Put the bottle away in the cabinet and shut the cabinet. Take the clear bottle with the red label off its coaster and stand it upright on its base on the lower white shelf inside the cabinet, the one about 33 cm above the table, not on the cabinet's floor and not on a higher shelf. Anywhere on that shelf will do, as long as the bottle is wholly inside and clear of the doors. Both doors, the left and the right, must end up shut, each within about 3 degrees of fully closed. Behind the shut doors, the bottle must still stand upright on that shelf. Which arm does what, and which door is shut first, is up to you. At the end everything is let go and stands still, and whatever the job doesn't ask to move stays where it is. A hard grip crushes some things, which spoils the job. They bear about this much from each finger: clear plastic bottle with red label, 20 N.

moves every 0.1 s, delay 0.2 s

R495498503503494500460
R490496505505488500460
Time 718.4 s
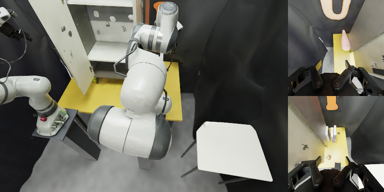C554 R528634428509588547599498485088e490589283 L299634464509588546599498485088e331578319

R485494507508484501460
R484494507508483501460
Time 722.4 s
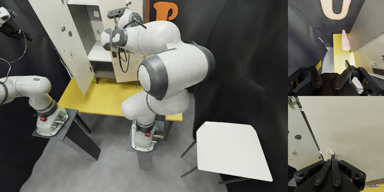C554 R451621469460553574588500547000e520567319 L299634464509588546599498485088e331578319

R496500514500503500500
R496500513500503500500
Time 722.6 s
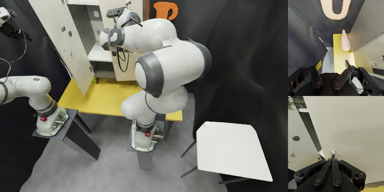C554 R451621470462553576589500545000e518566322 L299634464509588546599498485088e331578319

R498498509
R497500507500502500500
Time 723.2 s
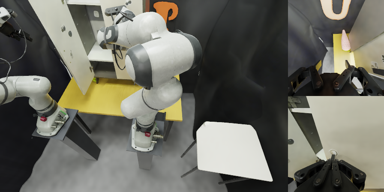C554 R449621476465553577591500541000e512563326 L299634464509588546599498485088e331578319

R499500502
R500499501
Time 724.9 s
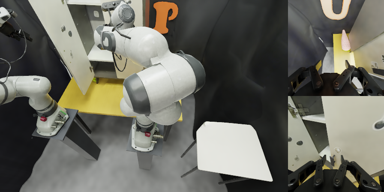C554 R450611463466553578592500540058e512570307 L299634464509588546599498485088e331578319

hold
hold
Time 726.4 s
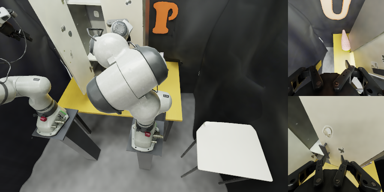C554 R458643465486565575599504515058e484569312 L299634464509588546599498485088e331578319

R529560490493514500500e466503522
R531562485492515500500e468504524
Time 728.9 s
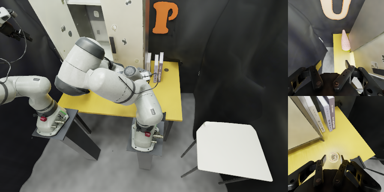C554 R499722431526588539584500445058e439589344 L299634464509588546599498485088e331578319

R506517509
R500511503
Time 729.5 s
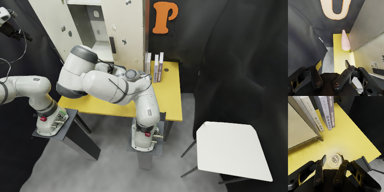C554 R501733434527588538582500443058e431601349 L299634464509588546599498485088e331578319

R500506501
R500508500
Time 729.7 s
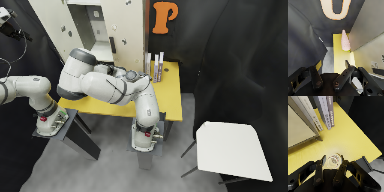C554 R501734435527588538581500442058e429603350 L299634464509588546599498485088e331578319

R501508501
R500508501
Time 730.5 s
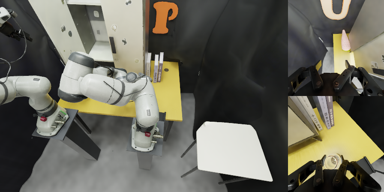C554 R501738435528588539581500442058e427608350 L299634464509588546599498485088e331578319

R498504499
R498504499
R498504499
R498504499
R498504499
R498504499
R498504499
R498504499
R498504499
R498487499
R498471499
R499456499
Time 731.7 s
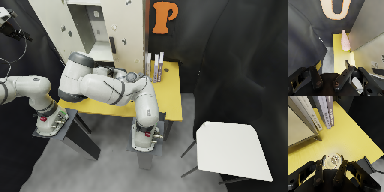C554 R501737435528588538582500442058e428605350 L299634464509588546599498485088e331578319

R500454498
R500474499
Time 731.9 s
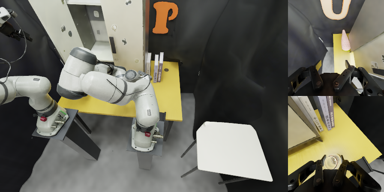C554 R501728435527588538581500442058e434596350 L299634464509588546599498485088e331578319

R499492499
R501503499
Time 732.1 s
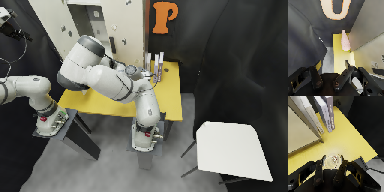C554 R501721435526589538581501442058e441587350 L299634464509588546599498485088e331578319

R500502499
hold
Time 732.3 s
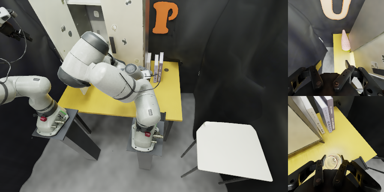C554 R501721435527588538582500442058e442586350 L299634464509588546599498485088e331578319

hold
hold
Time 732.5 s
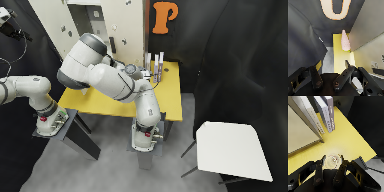C554 R501721435527588538582500442058e441587349 L299634464509588546599498485088e331578319

R492493506500493500500
R484486511500487500500
R477480516501483500500
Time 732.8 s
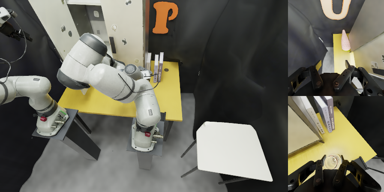C554 R500721436526588539584499445058e442586348 L299634464509588546599498485088e331578319

R477480515500482500500
R487488510500489500500
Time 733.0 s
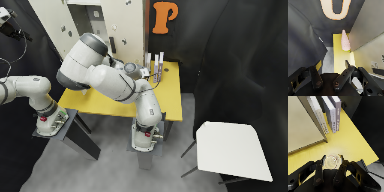C554 R495717439521588543590500456058e444584345 L299634464509588546599498485088e331578319

R487488510500490501500
R483485513500485499500e519485498
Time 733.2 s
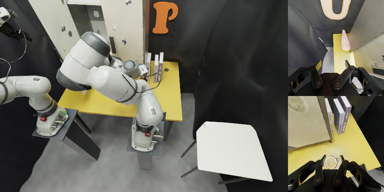C554 R491713442516588545594501465058e446581343 L299634464509588546599498485088e331578319

R482486511500488501500e519485499
R484486508500491500500 L506499499502503500460
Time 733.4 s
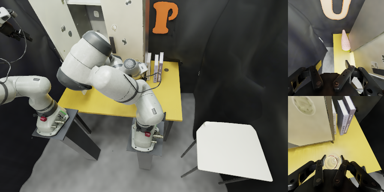C554 R487711445512588546597500475058e450579343 L299634464509588546599498485088e331578319

R481484510500488499500 L513497499503506499460
R474481511501487500500 L515497499503507499460
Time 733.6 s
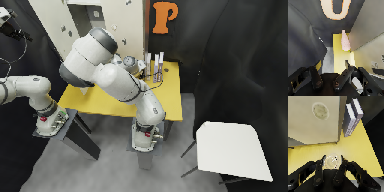C554 R485708446509588546598500481058e454576342 L299634464509588547599499483086e330579318

R476481508500489501500e533481501 L513498499503507499460
R476482507499490500500e531483499 L513498499503506499460
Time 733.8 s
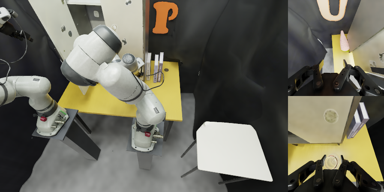C554 R478704449504588548600500491058e458573342 L303633464512587549597499478064e329580316

R472480508500490500500 L515498498503506498460
R482487504500494499500 L509498499502504499460
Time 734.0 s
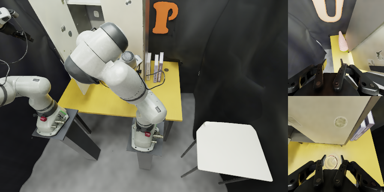C554 R473700451500588548600501499058e464570341 L305633464515586549596499473044e328582315

R482487502500495500500 L509498499502505499467
R477485504500493500500 L512498499503506499478
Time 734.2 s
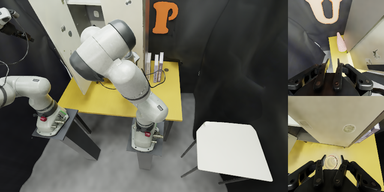C554 R468697452497588548600500505058e466569339 L308632463517585550595498470023e327583314

R469479507501492500500 L515497498503507498488
R481486504500496500500 L509499498502504499500
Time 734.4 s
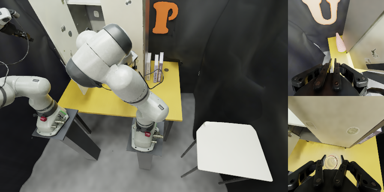C554 R464694453495588548600500510058e464570334 L310632463520584551594499466002e325585312

R482488502500496500500 L509498499502504499500
R477485503500494500500 L512498499503506498500
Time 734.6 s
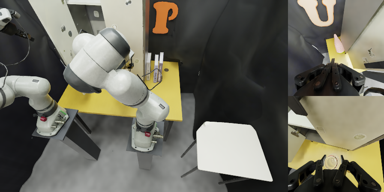C554 R458690454493587548599500513058e463571330 L312631463522583552593498463000e324586311

R468479505500493500500e492509482 L516497499503507498500
R480486502500496499500 L509499499502504499500
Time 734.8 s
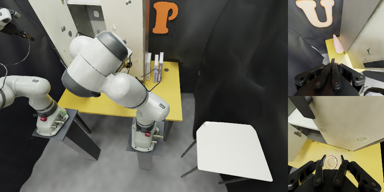C554 R454688454491587548598501518058e462573327 L314631463525581552591499459000e323587311

R483488502500496499500 L509499499502504499500
R478485504500494500500 L511498498502506498500
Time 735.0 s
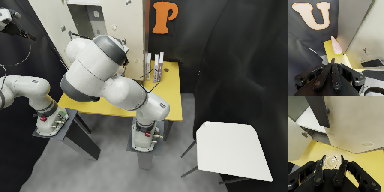C554 R448684455489587548598500522058e460574324 L317631463527580553590499455000e321589310

R468479506500492500500 L515497498503507497500
R480486503500496500500 L510498499502505498500
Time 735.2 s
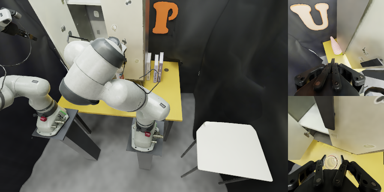C554 R444681456487587547597500526058e460575323 L319630462530579553588499452000e320590309

R483489502499496499500 L510498499502504499500
R478486503500494499500 L511498499502505499500
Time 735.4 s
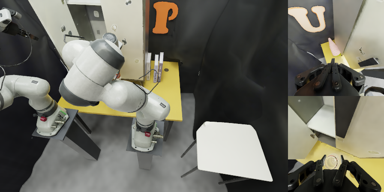C554 R438678457485587547595501530058e460575322 L321630462534578553586498448000e318591309

R468479505500493500500 L515497499503507498500
R481487503500496500500 L510498499502505498500
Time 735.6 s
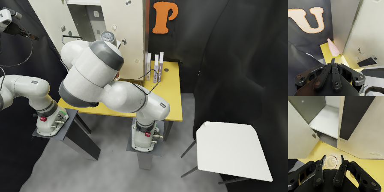C554 R433675457483587546594500534058e460576321 L323629462535577553584499446000e316592308

R483488502500496500500 L509498498502504498500
R478485504500494499500 L511498498502506498500
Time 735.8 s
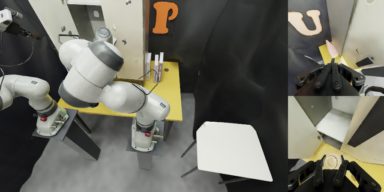C554 R428672458481587546593501538058e459576321 L326629462539576553581498442000e315593308

R468479505500492500500 L515497498502507498500
R481487504499496500500 L510498499502505498500
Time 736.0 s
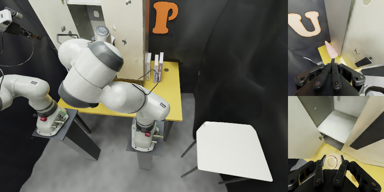C554 R423669458479587545591500542058e459576321 L328628461541575552579499439000e313594308

R483490504499496500500 L509497499502504498500
R476487504500494499500 L511497498502505498500
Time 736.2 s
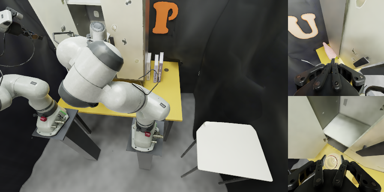C554 R418665459477587544589501545058e459576322 L330628461544574551577499436000e311595308

R466480505500493500500e495501506 L515498498502507498500
R481488503500496499500 L510498499502505498500
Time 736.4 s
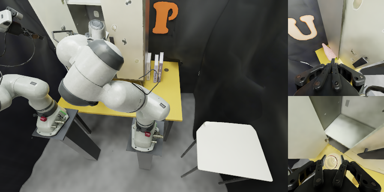C554 R413662460475587543587500549058e459575323 L332627461547572551574499433000e309596308

R484490506500496499500 L509498499502505497500
R477487507500495499500 L511497498502506498500
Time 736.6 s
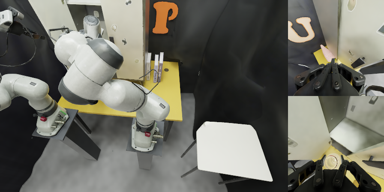C554 R408659461473587542585501552058e459575324 L335627461550571550572499430000e308597308

R468481510500494500500 L516497498502507497500
R482488508499497500500 L510498500501504498500
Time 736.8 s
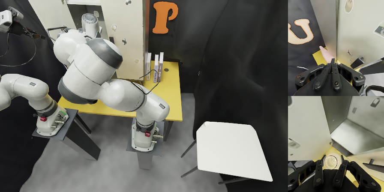C554 R404656462472586542583500556058e458575326 L337627460553569549569499427000e305598309

R492496517499502499500 L509497499502504498500
R495499528500505499500 L512497498503506498500
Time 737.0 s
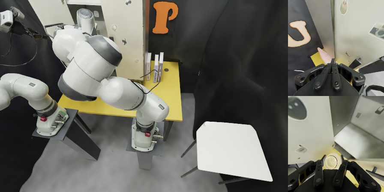C554 R399652464470586541581501558058e457575328 L339626460556568547566498425000e304598309

R492496535500505499500 L515496498502507497500
R499500534500506499500 L514497499502507497500
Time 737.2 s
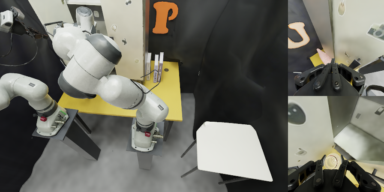C554 R398652469472586542584501555058e455576332 L342625460558567547563500422000e302599310

R503503533500509499500 L514496499502507497500
R505505533500509499500 L514496498502507496500
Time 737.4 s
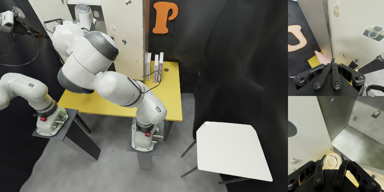C554 R398651476473586543586501552058e452577338 L345625460562565544559499419000e299600311

R504505534500509499500 L514497498502507496500
R504504535499509500500 L515497498502507497500
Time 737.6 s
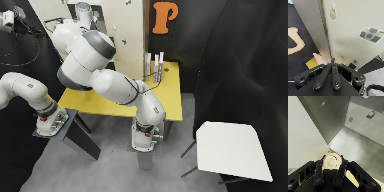C554 R399652483477586545589500545058e449580342 L348624460565563542555499416000e296601312

R504505534499509499500 L515496498502507497500
R503505531499508499500 L513496498501507497500
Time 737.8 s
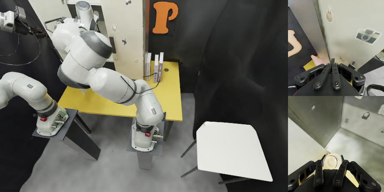C554 R401652491480586546592501539058e445583347 L351624459569561540550499414000e294601314

R502504526500507499500 L510497499501506497500
R502504521500505500500 L509497499501505498500
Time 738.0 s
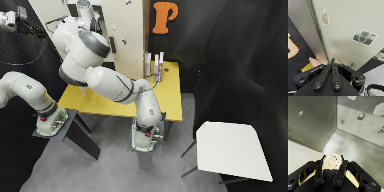C554 R402653497483587547594500533058e442586352 L353623459572559537546499411000e291602315

R502504516500504500500 L508498499501504498500
R501503513499504500500 L506498499501503498500
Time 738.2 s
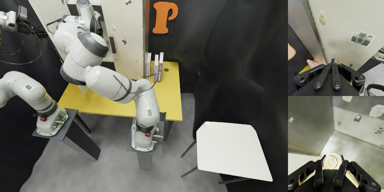C554 R402653502485586548596500529058e441588355 L355623458574558534543499410000e289602317

R500503508 L503498500
R500506506 L505498499501502499500
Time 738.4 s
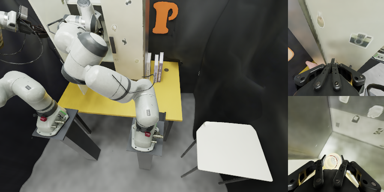C554 R403653504486586549596501526058e440590358 L357623458575557533541499409000e288602318

R501508504 L507498499501503498500
R500509505500501500500 L509498499500504498500
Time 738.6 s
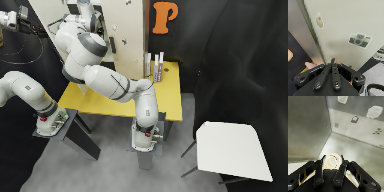C554 R403654506487587548597500526058e439591359 L357622458576556533540500408000e287602318

R500508505 L508498500501504498500
R500508505500502499500 L507497500501504498500
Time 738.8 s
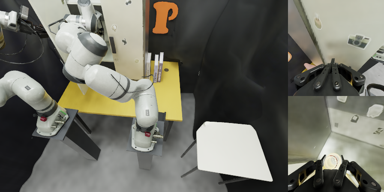C554 R403655506487587548597501525058e439591359 L359622458578555531537499407000e286603320

R500508504 L506498500500503498500
R499506503 L503498500
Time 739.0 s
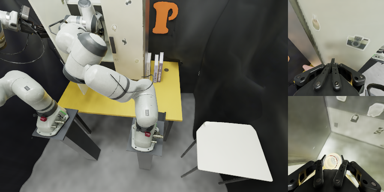C554 R403656507487586549597501524058e439592360 L361622458579554529534500406000e285603321

R500504501
hold
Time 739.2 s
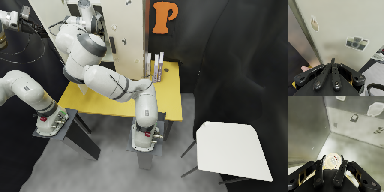C554 R403657508488587549597500524058e438593360 L362621458580553528533500406000e284603322

R500502500
R500502500
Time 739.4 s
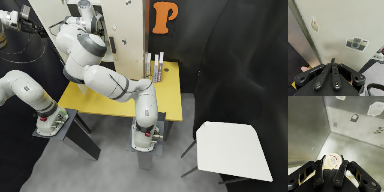C554 R403657508488586549597500524058e438593361 L362621458580553528533500406000e284603322

R500502500
R500502500
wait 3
R500501500500500500523
R500501500500500500523
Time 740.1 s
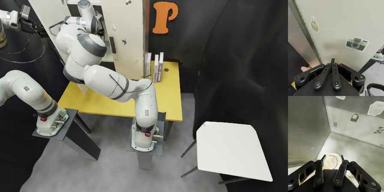C554 R403657508488587549597500524058e438593361 L361621458580553528533499406000e284603322

R500501500500500500520
R500499500500500500511
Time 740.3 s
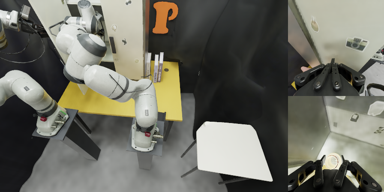C554 R403658508488587548597500524069e438593361 L361621458580553528533499406000e284603322

hold
hold
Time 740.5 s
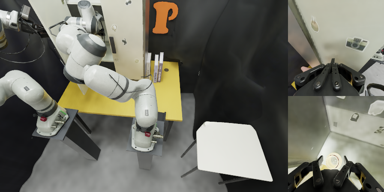C554 R403658508488587548597500524081e438593361 L361621458580553528533499406000e284603322

hold
hold
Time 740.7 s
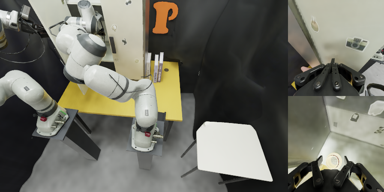C554 R403657508488587548597500524081e438593360 L361621458580553528533499406000e284603322

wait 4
R498497485
R497494471
R497495471
R499496472
